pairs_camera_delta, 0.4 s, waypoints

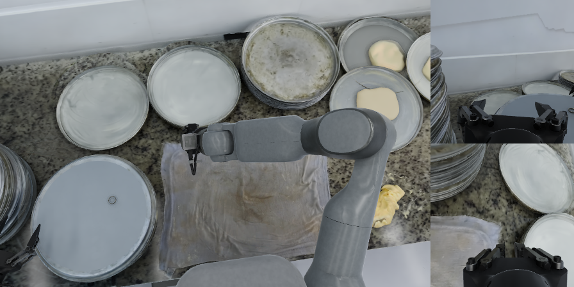R -109 -17 1199, -41 -3 91, -10 -99 -7, 18. L -493 201 940, 23 -82 53, 97 23 -7, 89. Camera 1284, 0 -33 -95

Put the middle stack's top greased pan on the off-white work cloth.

R: position x=+91 y=-41 z=+80 rotation rx=+24.5 ry=+9.1 rz=-5.4 grip=-1
